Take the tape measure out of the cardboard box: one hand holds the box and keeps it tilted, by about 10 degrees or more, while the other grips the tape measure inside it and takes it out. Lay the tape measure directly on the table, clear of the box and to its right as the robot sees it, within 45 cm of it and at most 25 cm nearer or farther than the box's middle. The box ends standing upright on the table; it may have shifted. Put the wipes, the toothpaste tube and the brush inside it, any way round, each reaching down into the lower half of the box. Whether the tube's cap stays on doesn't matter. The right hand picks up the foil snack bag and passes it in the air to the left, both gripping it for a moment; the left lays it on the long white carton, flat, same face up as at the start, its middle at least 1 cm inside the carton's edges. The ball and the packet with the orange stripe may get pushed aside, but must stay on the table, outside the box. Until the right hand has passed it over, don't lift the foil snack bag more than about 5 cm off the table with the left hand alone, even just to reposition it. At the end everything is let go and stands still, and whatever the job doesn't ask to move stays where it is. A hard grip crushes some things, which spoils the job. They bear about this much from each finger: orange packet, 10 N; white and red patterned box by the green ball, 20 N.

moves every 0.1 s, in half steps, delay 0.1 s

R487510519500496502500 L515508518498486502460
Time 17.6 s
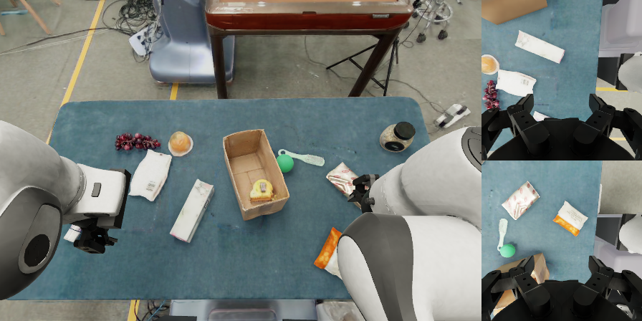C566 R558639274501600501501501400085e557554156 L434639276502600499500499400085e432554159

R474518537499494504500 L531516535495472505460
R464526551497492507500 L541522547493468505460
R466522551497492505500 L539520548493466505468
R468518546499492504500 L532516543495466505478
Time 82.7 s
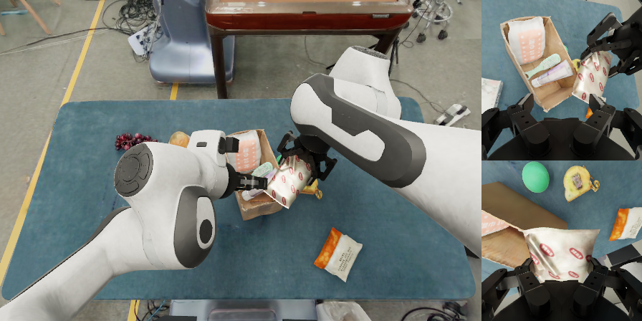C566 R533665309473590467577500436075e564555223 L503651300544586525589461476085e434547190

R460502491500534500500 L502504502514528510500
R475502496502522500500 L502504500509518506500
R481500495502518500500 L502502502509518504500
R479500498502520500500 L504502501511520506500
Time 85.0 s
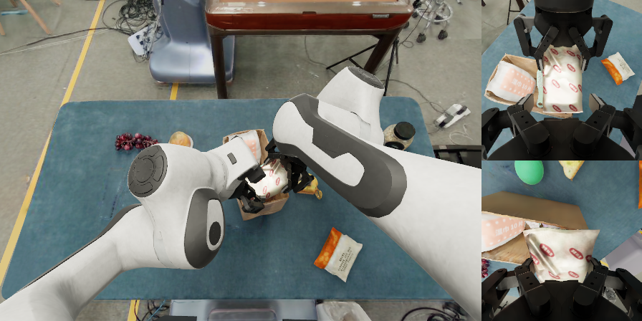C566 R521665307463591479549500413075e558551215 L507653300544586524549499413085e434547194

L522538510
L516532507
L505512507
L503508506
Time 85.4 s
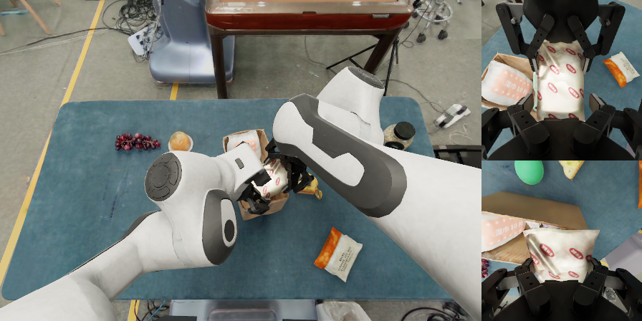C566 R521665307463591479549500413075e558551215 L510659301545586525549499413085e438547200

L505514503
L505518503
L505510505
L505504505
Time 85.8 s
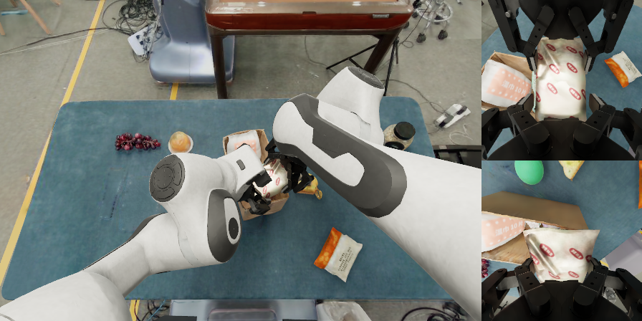C566 R521665307463591479549500413075e558551215 L511662301545586525549499413085e440548202

L507504507
L511508506
L509506506
L507502505
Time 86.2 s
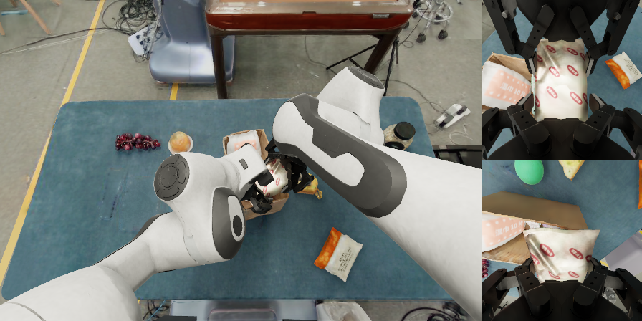C566 R521665307463591479549500413075e558551215 L512663302545586525549499413085e441548204

L503498504502500500488
L500498502502500500488
L500500502502500500492
hold
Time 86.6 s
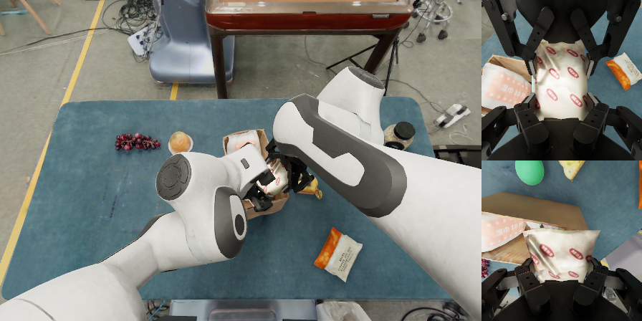C566 R521665308463591479549500413075e558551215 L513663303546585525549499413073e442548204

hold
hold
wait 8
R500500500500500500510
R500500500500500500510
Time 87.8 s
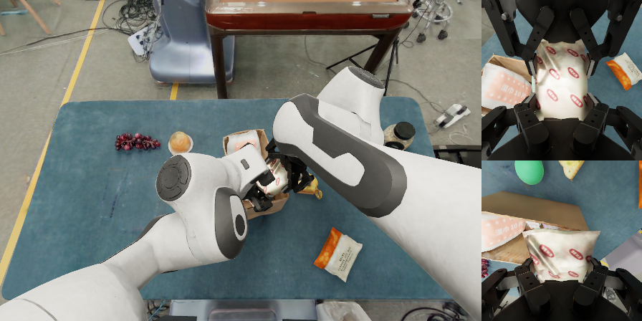C566 R521665307463591479549500413076e558551215 L513663303545585526549500413073e442548204

R500500500500500500508
hold
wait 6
R514474508
R525448514 L498500498
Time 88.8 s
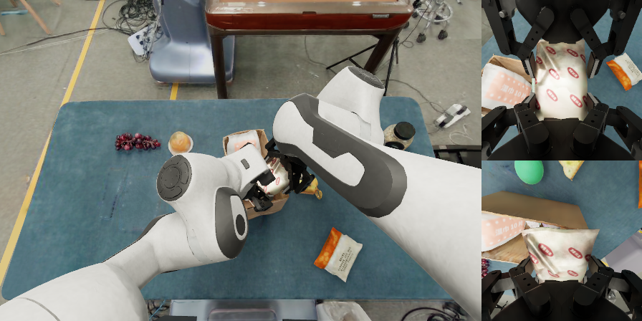C566 R521665308463591479549500413085e558551215 L513664303545585526549500413073e442548204

R531436515
R533452516 L475500494500498500500
R540470521 L452500490500494500500
R550474528 L435502487500494500500
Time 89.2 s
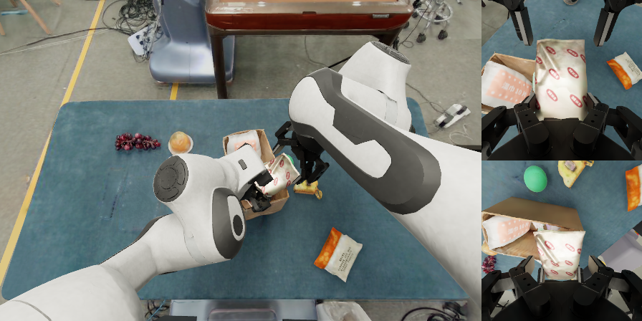C566 R527654311463591480549500413085e558550213 L510664303545585526550500414073e441548203

R550476530 L441502486500494500500
R541482525 L447502489498494500500
R534486520 L445502490500494500500
R525488514 L441502488500494500500
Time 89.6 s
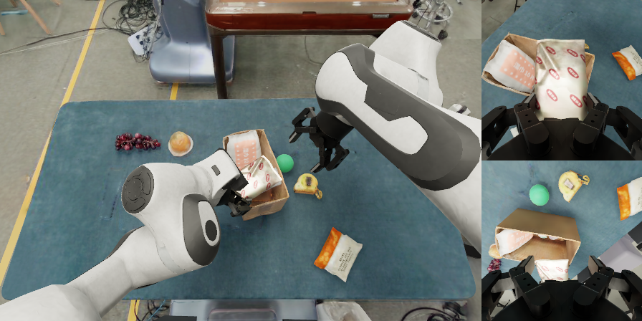C566 R537650317463591480549500413085e561551216 L497664300544585528555499416073e435547198

R516492509 L441502486500494500500
R505498503 L443502488500494502500
L443502490498494502500
L443502488498494502500
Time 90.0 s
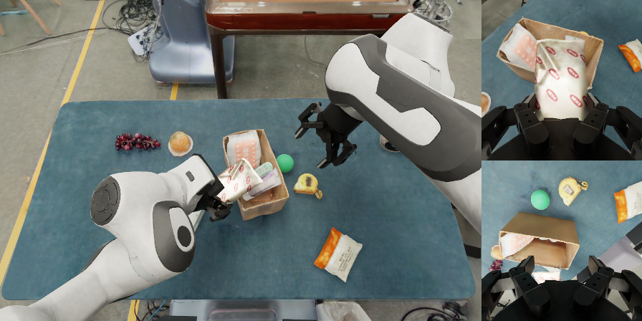C566 R540648318463591479549500413085e563552217 L485664298542586530559500419073e431547192

L441502488500494500500
L441500488500494500500
L443502488500494500500
L443500490498496502500
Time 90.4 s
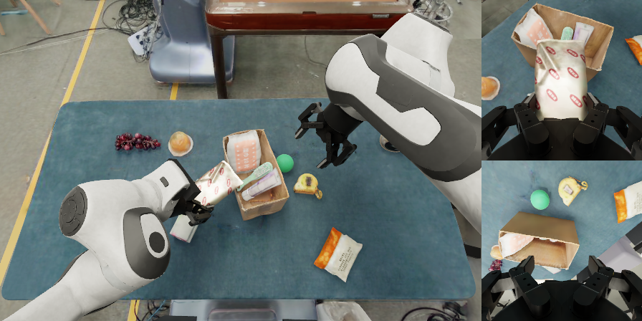C566 R540648318463591479549500413085e563552217 L473665296541586532563499422073e426547186

L443502488500496502500
L445506490498494500500
L449510489500494500500
L462520493
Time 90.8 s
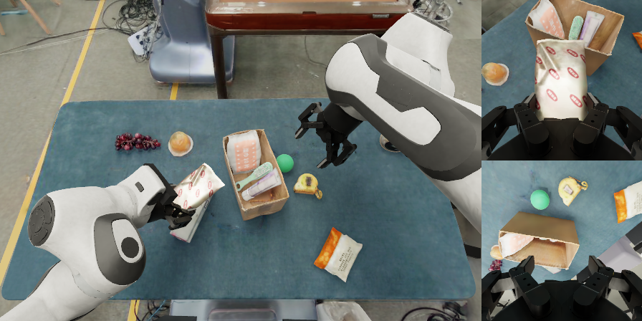C566 R540648318463591479549500413085e563552217 L461666294539586533566499425073e424548181

L469528495500498502500e509496515
L484544499e512494543
L492554501
L499560504
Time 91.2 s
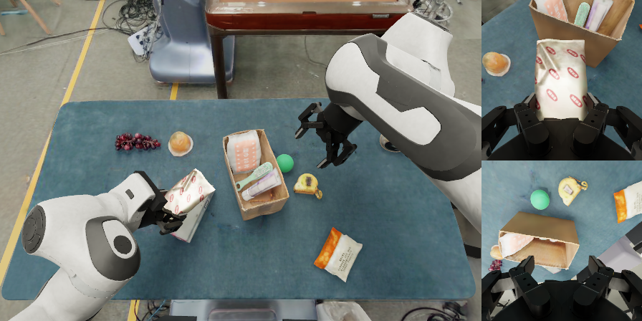C566 R540648318463591479549500413085e563552217 L456672292538586533567499425073e425548185

L501554506
L499534506
L499526506
L499524504
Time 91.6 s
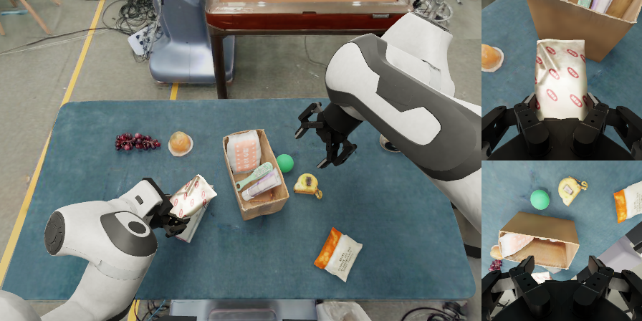C566 R540648318463591479549500413085e563552217 L456682292538586533567499425073e428547198

L498532502
L501526504
L499516506
L498514502
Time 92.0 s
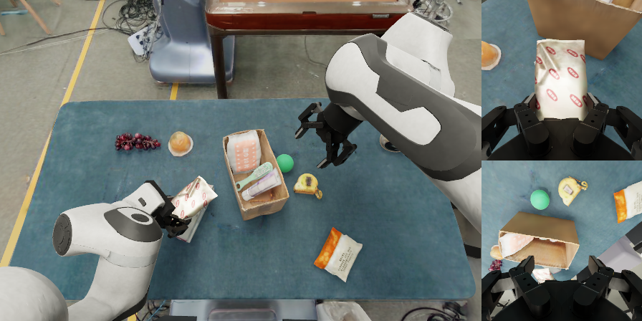C566 R540648318463591479549500413085e563552217 L456687292538586533567499425073e431548203

L500516502
L500518502
L498518502
L498514502
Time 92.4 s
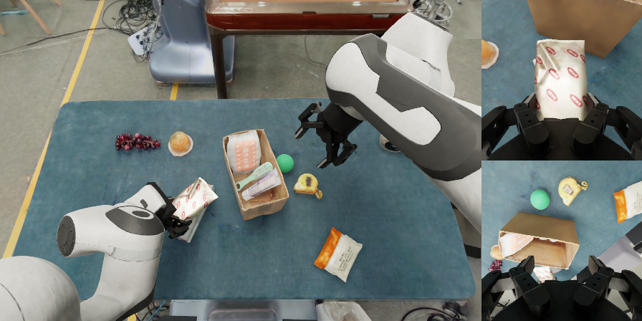C566 R540648318463591479549500413085e563552217 L456690292538586533567499425073e433548206

L498506502
hold
hold
hold
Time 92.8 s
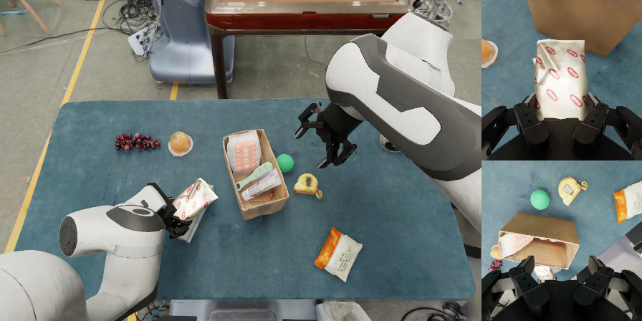C566 R540648318463591479549500413085e563552217 L456691293538586533567499425073e435549209

L500522500498498502500
L500542500497498505500
L502550500
L503538504498500502500
L498522502
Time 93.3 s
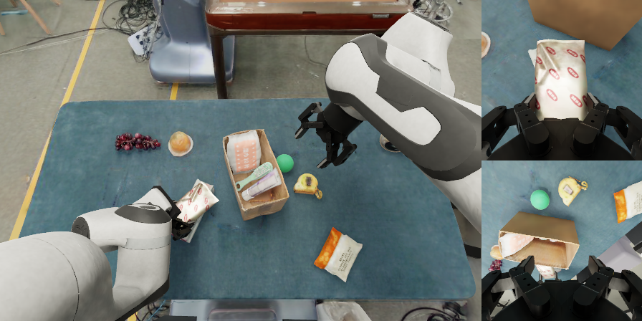C566 R540648318463591479549500413085e563552217 L456698292536588532567500426073e440550215

L498518500
L498512502
L498506502
L498502502500500500512
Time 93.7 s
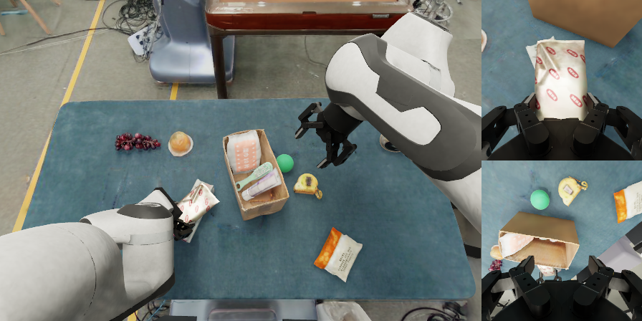C566 R540648318463591479549500413085e563552217 L456701292536588532567500426073e442552218

L500502500500500500512
L500502500500500500509
hold
hold
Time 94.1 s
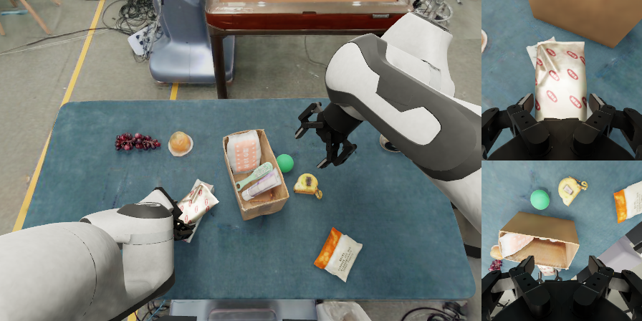C566 R540648318463591479549500413085e563552217 L456701292536588532567500426085e442552218

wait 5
L498474498
L495446497
L497412494
L496402491
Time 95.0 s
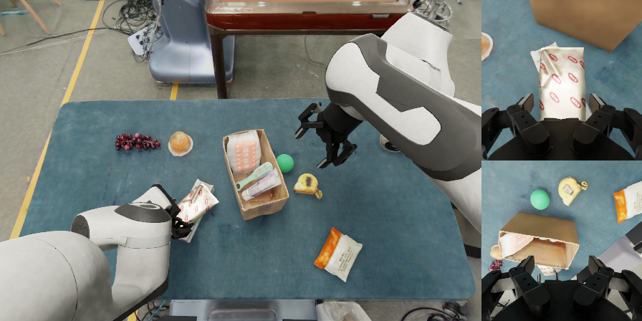C566 R540648318463591479549500413085e563552217 L455694293536588533567500426085e438550212

L499430492
L497458494
L499488496
L504496497
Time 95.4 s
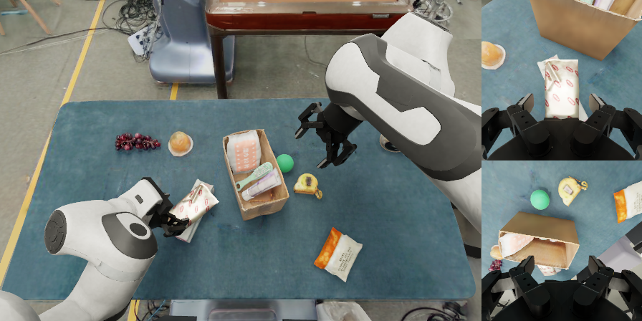C566 R540648318463591479549500413085e563552217 L455682292536588532567500426085e427547197

L502498498
hold
hold
hold
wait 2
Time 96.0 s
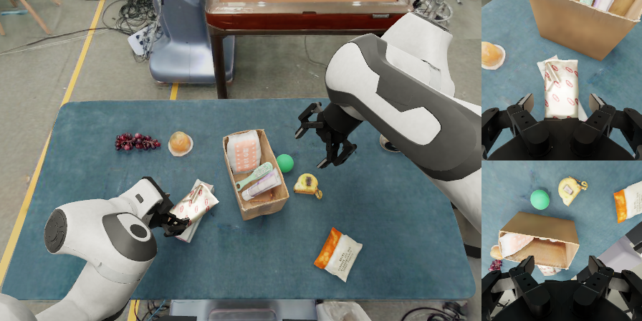C566 R540648318463591479549500413085e563552217 L455681292536588532567500426085e427547196

hold
hold
hold
hold
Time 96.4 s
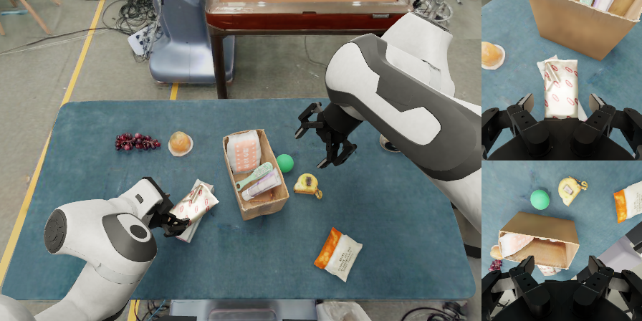C566 R540648318463591479549500413085e563552217 L455681292536588532567500426085e427547196

hold
hold
hold
hold
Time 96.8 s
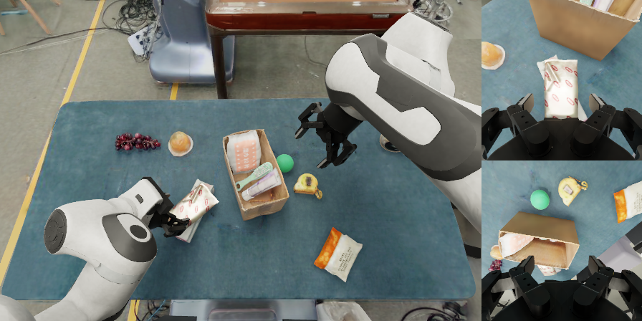C566 R540648318463591479549500413085e563552217 L455681292536588532567500426085e427547196

hold
hold
hold
hold
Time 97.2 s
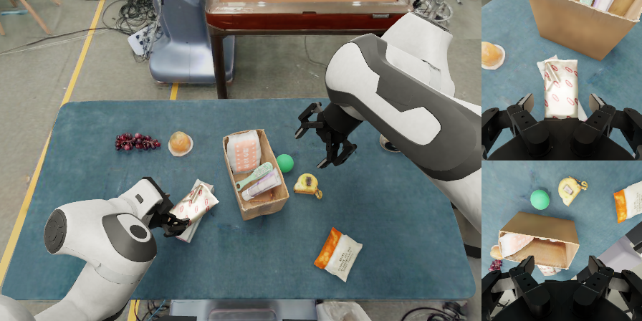C566 R540648318463591479549500413085e563552217 L455681292536588532567500426085e427547196

done
